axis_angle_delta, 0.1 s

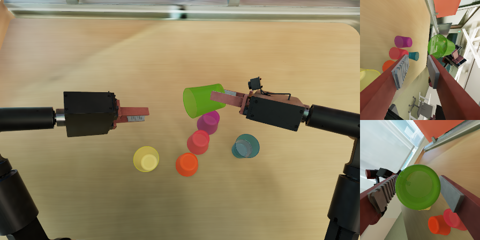R 499 -54 283, 39 87 -29, 49 -47 -73, 57. L 471 132 235, 19 -90 -40, 5 -40 92, 29. Camera 297 60 682, 34 -5 -94, -2 -100 4

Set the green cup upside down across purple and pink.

right position: -0.9 -0.5 -1.4; rotation: -1.00 -0.02 0.00 13.2; gripper: 1.7
left position: -1.8 1.1 -2.1; rotation: 0.95 -0.29 -0.15 13.5; gripper: 2.8
